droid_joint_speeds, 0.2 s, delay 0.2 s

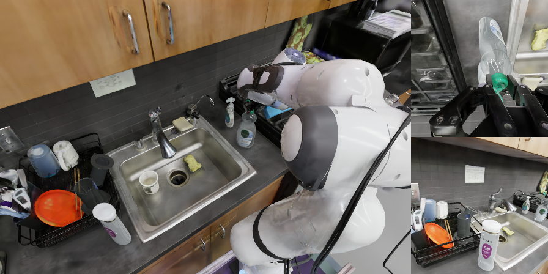R joints -12 -17 -25 -142 12 146 -42, 437 -295 348, 40 -3 -91, 6 100 0, 30. Camera -93 278 972, 58 -37 -72, -54 -84 0

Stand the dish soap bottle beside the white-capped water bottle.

[-0.06, -0.11, 0.06, 0.13, -0.12, -0.24, 0.13, 1.00]
